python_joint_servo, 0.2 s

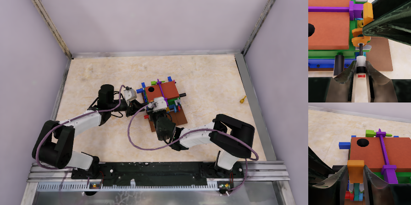R joints 67 95 36 58 53 -1, 281 10 167, 97 25 -1, 25 -97 1, 23. L joints -20 82 35 19 54 20, 279 64 127, 22 -94 -27, -97 -24 6, 15. Camera -159 -17 945, 49 3 -87, 0 -100 -3
right.servo_j([1.174, 1.649, 0.635, 1.013, 0.917, -0.022])
right.gripper.move(0.023)
left.servo_j([-0.346, 1.430, 0.616, 0.336, 0.946, 0.349])
left.gripper.move(0.015)

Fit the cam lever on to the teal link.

right.gripper.move(0.000)
left.servo_j([-0.364, 1.435, 0.613, 0.361, 0.928, 0.332])
left.gripper.move(0.000)
